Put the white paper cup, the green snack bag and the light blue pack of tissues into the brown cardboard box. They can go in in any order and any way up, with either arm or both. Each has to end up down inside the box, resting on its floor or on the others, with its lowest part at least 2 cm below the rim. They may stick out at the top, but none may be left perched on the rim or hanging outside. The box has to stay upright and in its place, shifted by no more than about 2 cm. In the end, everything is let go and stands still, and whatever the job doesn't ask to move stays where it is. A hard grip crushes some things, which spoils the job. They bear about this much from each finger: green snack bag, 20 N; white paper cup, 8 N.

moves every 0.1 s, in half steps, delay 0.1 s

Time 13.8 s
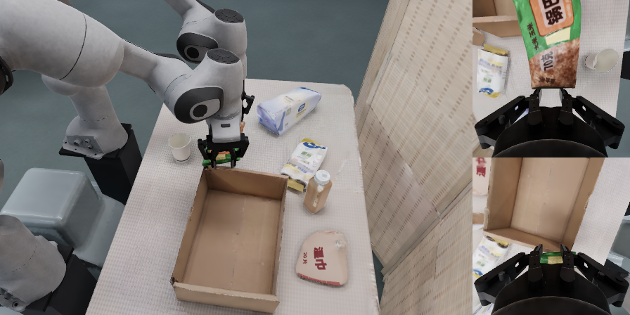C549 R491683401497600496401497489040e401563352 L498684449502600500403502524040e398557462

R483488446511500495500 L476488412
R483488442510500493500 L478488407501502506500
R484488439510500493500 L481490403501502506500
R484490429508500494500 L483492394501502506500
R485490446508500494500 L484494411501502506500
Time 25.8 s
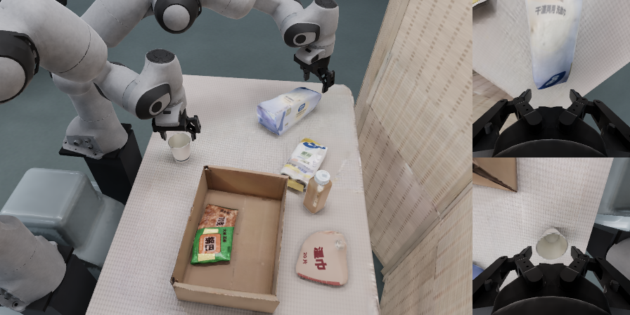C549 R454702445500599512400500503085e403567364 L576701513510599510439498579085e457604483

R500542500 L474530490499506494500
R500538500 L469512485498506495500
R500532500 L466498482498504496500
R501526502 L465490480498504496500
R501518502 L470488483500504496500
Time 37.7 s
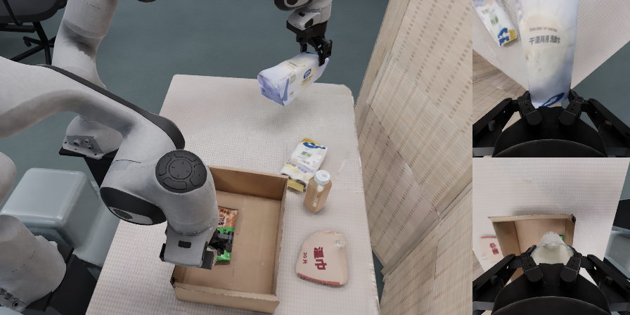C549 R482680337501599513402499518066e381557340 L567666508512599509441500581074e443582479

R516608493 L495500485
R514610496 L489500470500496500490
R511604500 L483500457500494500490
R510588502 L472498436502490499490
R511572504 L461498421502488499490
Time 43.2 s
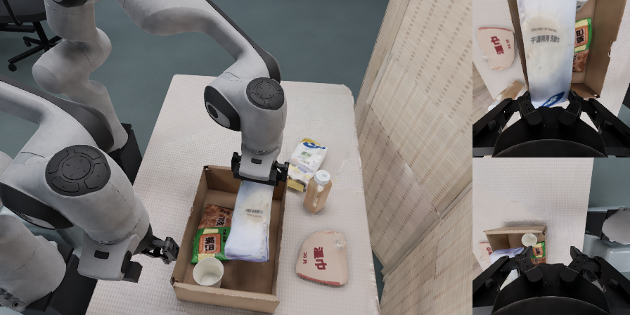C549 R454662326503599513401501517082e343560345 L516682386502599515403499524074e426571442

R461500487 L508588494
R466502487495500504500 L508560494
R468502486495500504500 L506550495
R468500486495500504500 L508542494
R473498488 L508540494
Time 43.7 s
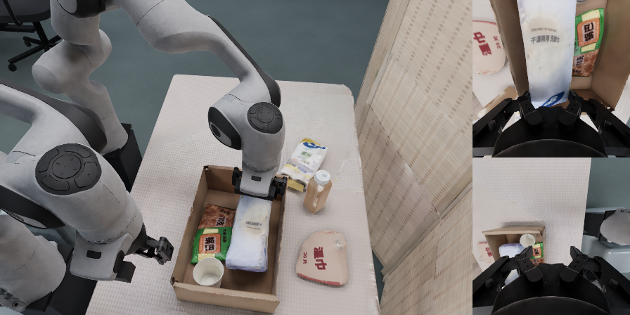C549 R452662325502599512401500517082e340561345 L516694386502599515403499523074e431575440

R480496494 L505540496
R490496498 L503540497
R496498502 L500538496
L500534496
L499536494
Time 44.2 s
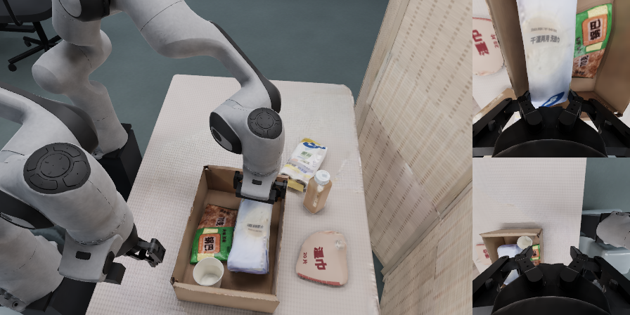C549 R449661325502599511401500517082e337562346 L517697386503599515403499523074e433576440

R503502501 L499538492
R504502500 L498540490
R504502500 L498540490
R504502500 L497536488
R504502500 L497532488
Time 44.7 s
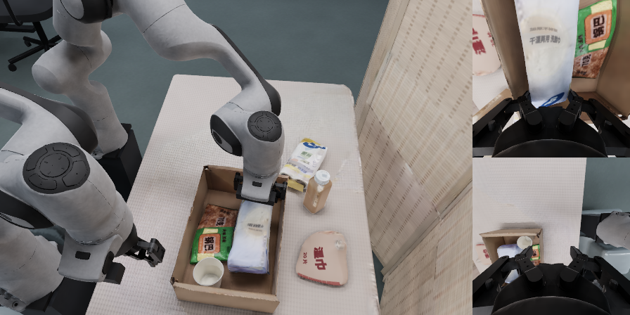C549 R449661325502599511401500517082e337562346 L517700387503599515403499523074e434577439

R504502500 L497526488
R504502500 L497524488
R504500500 L497522488
R504498500 L497516493
R504498500 L498508496
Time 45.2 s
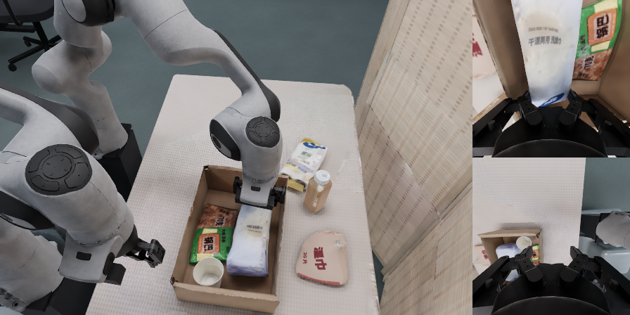C549 R449662325501599511401499517082e337562346 L517703385504599516403500524073e434578438

R504496500 L501504497
R504498500 L501504497
L501504497
L501504497
L501504497
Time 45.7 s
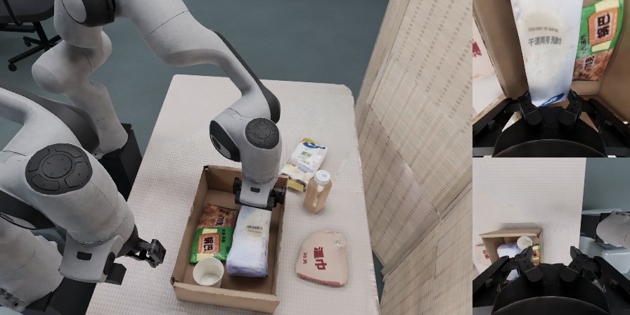C549 R449662324501599511401499517082e338562346 L517703386504599516403500524073e435578438

L501502497
L501502497498500501514
L501502497498500501512
L501502497498500501512
L499500498498500501505
L503496501
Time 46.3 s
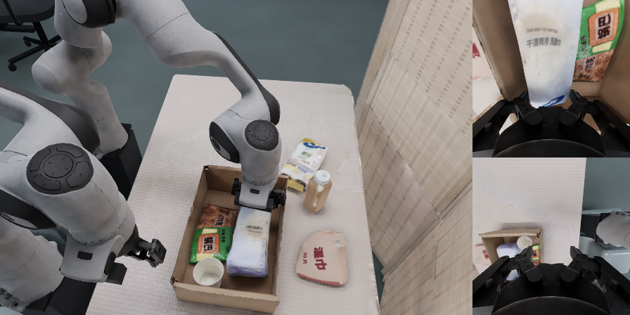C549 R449662325501599511401499517082e338562346 L516704385504599515403500524085e435579438

L501494502
L501494502
L501494502
L501494502
L501494502
L501494502
L501478502
L499464503
L497444503
L492430506
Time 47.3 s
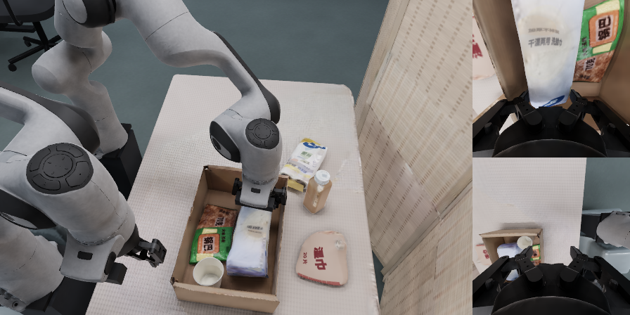C549 R450662325502599511401500517082e338562346 L517702384504599514403501523085e434578439

L484402509
L479384512
L475374513
L472372515503504503500
L473394514503502503500
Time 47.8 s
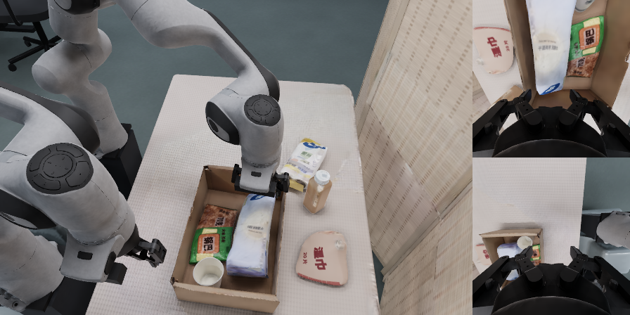C549 R450662325502599511401500517082e338562346 L516684384505599513403502523085e427572441

L476416515504502505500
L480452513504502505500
L484478514504502505500
L487494510504502505500
L487500510505502506500
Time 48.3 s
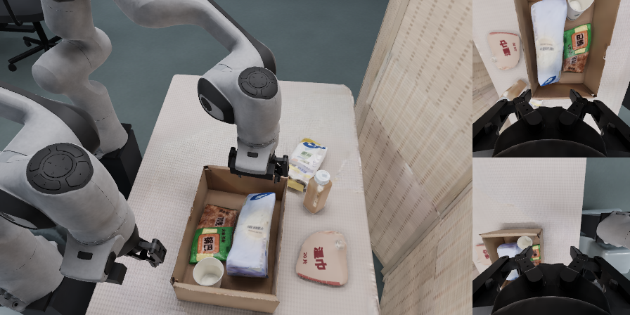C549 R450662325502599511401500517082e338562346 L515673384506599514403503523085e422568444

L487500510504502505500
L489500509502502505500
L492500508
L494498507
L497498503
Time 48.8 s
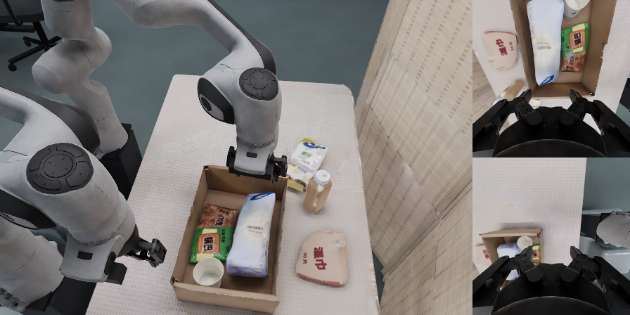C549 R450662325502599511401500517082e338562346 L513673385504599515403500524085e422568444

hold
hold
hold
hold
hold
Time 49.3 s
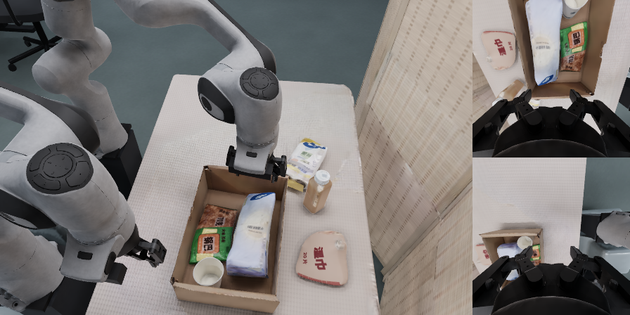C549 R450662325502599511401500517082e338562346 L513673385503599515403500524085e422568444

hold
hold
hold
hold
hold
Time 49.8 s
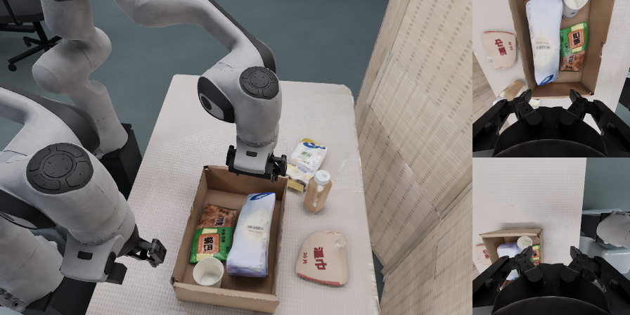C549 R450662325502599511401500517082e338562346 L513673386504599515403500524085e422568444

hold
hold
hold
hold
hold
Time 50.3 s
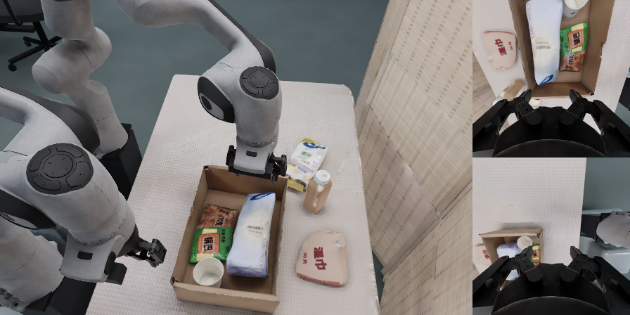C549 R449662325502599511401500517082e338562346 L513673386504599515403500524085e422568444

done
